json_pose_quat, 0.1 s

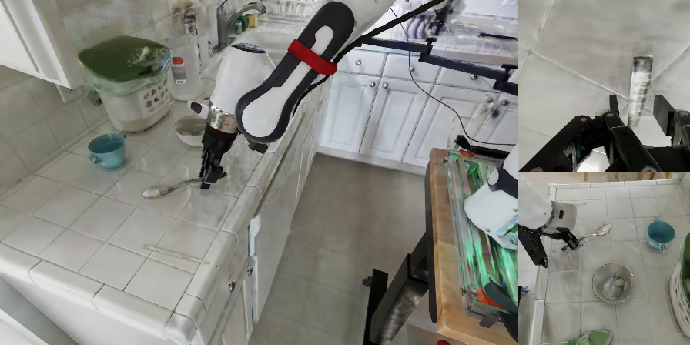R 700 149 26, 30 21 -93, -57 82 0, 40. Camera 370 615 537, 27 -70 -66, -93 -36 0
{"arm": {"position": [0.700, 0.149, 0.026], "rotation": [0.179, -0.292, 0.938, 0.055], "gripper": 0.040}}

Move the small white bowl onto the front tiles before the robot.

{"arm": {"position": [0.700, 0.148, 0.028]}}
